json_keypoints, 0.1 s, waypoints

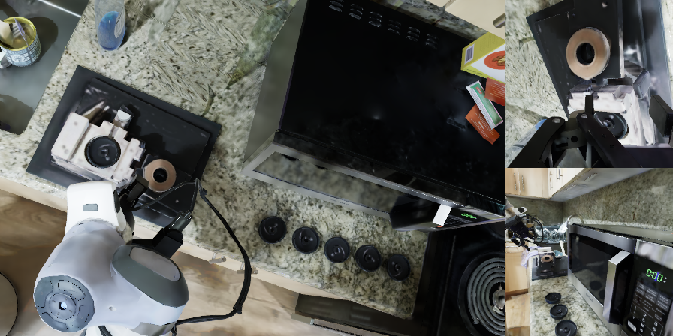R 591 223 150, 50 -18 -85, -64 58 -50, 57. Camera 452 208 1006, 21 -25 -95, -5 -97 24
{"arm": {"points": [530.8, 244.5, 251.3, 615.5, 200.1, 169.1, 566.5, 245.0, 130.4]}}

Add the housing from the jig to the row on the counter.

{"arm": {"points": [602.0, 256.4, 258.7, 671.8, 229.5, 157.3, 624.2, 286.9, 138.5]}}
